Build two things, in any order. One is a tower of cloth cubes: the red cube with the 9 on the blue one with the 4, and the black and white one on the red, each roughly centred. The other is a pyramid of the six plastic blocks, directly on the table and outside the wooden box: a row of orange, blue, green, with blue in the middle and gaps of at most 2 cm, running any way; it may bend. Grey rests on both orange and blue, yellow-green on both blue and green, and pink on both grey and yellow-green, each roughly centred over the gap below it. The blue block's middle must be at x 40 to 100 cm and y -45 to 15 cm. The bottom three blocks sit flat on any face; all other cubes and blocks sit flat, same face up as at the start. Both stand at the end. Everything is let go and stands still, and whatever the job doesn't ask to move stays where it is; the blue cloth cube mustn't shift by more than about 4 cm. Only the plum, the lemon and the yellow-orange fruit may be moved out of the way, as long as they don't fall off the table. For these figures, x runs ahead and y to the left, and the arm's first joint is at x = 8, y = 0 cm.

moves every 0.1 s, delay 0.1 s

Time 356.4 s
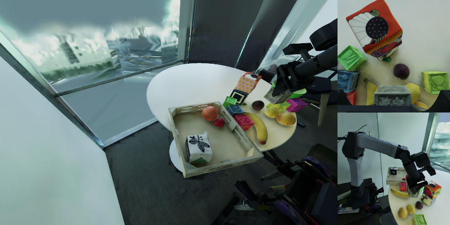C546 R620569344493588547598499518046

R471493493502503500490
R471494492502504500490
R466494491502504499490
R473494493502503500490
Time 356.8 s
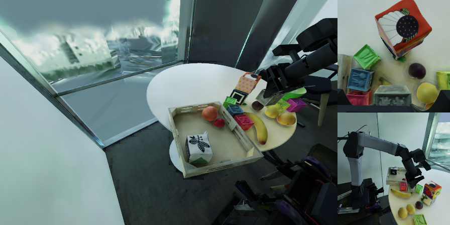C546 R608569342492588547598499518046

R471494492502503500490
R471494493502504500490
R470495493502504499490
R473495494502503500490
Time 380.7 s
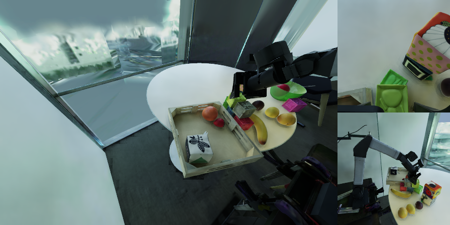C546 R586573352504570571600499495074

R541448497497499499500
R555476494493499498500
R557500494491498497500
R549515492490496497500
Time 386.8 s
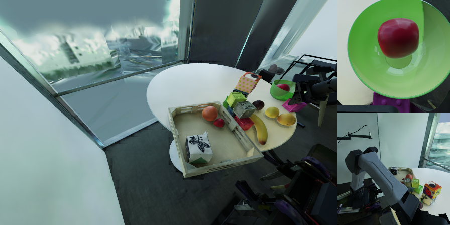C546 R676595360499582557600499504049

R502500499499501500494
R502500499499501500494
R501500499500500500494
R501491498500500500504
R501482497
R500463495
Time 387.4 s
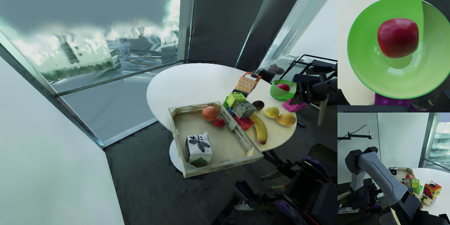C546 R676595359499582557600499503048

R500443494
R495422493502500499490
R489408492504499498490
R489426491503499498490
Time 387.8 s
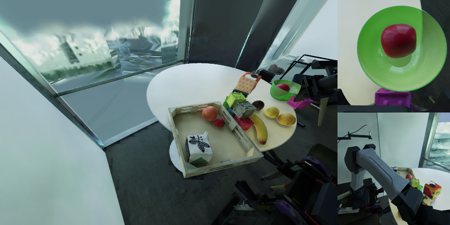C546 R676581358499583555600500503047

R472439487
R454453483
R443466481497499502490
R444469484
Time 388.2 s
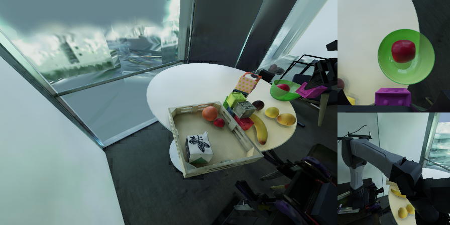C546 R665567357498583556600498505047

R452474485
R468483486
R469486487501503500490
R466486488501503500490
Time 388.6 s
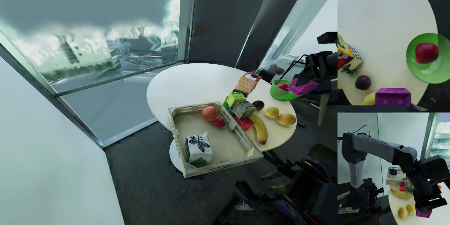C546 R651563354497583555600500507047

R460482489502502499490
R465480492503501500490
R466479491503502500490
R467481489502503500490
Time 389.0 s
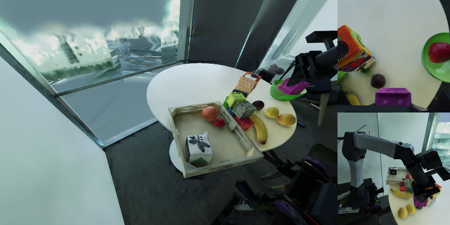C546 R638560353496583555600499508047

R463483487502503500490
R469484488
R466484488
R467483489502503500490
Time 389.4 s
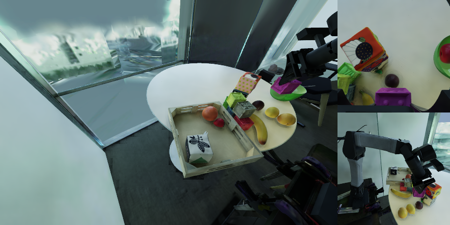C546 R626559352496583555600499508047

R463482488502503500490
R470481490502502500490
R468477491503502501490
R468474494504503501490
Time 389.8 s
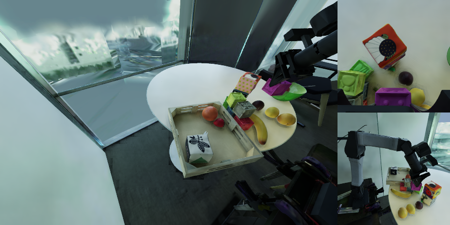C546 R614558349497584554600498509047

R463475494504503501490
R469480495503502501490
R468487494
R468493494
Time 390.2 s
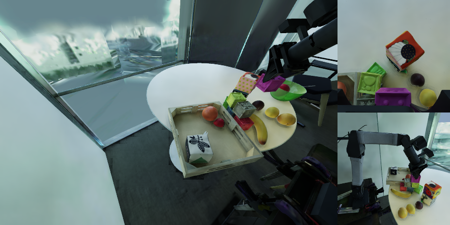C546 R602552347496582557600499509047

R465496494
R470495494
R477501495
R487506498501503500490
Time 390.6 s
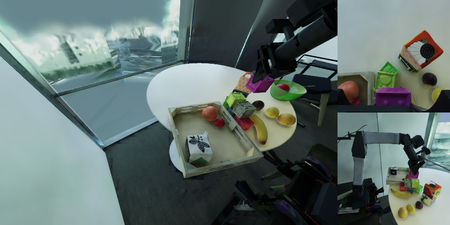C546 R591553345496583556600499509047

R492510500501503500490
R493514501
R492513501
R491509502
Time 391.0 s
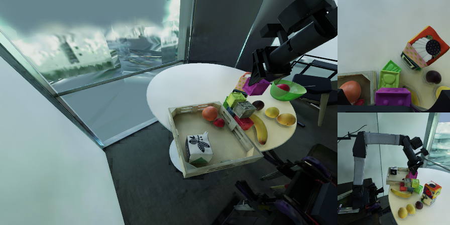C546 R589557345498583555600498506047

R493506503
R496506503503500501490
R497507503
R497507502
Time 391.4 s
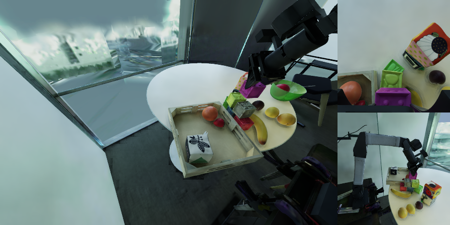C546 R588561345499584555600497506047

R497503503503500501490
R496499503503500502490
R497496503503500502490
R497495502503500502490
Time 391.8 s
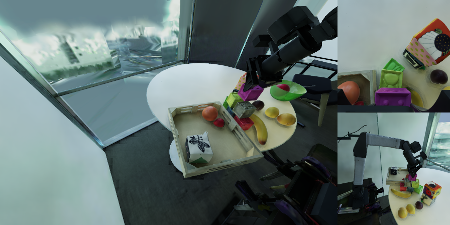C546 R588562345499583555600498506047

R498496502
R498496501
R499495500
R499494500
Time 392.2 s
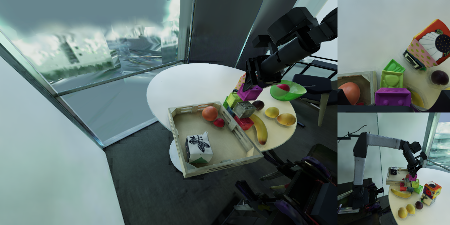C546 R588563345498583556600498506047

R499494500
R499494499
R499494499
R500495499
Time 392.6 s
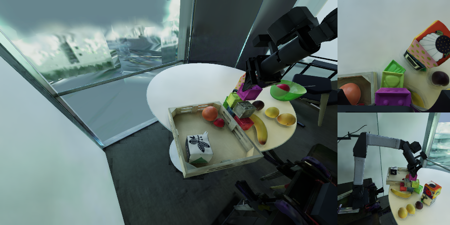C546 R587562345498582557600499506047

R500498500
hold
hold
hold
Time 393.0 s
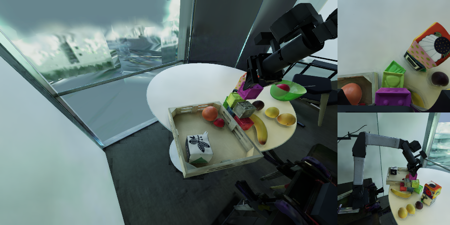C546 R587561345497582557600499506047

R500506500499499499506
R500512500
R500515500499498499500
R500517499
R499513500
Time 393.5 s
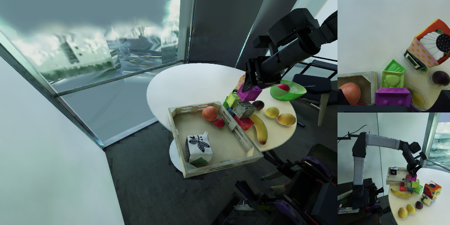C546 R588565345498583556600498506048

R497510501
R497506502
R497502502
R498501502
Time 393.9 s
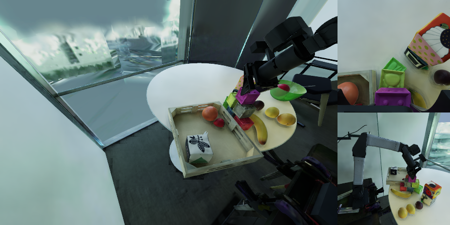C546 R588567345498583556600498506048

R498501501
hold
hold
R499502499500498500527
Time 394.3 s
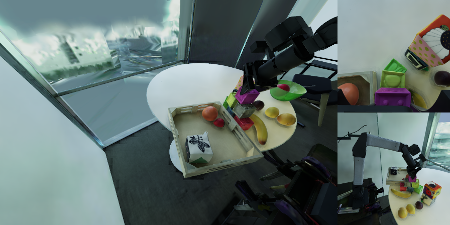C546 R587567345498582557600499506048

R499502499500498500527
R499501499500499500518
hold
hold
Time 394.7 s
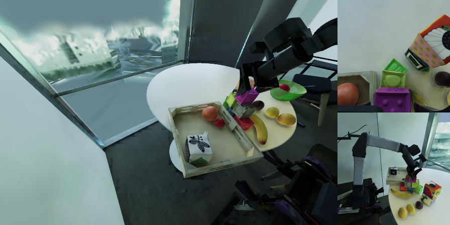C546 R587568345497582557600498507075

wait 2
R501490500
R501481499
R501462499
R501445499
R494437492501495500500
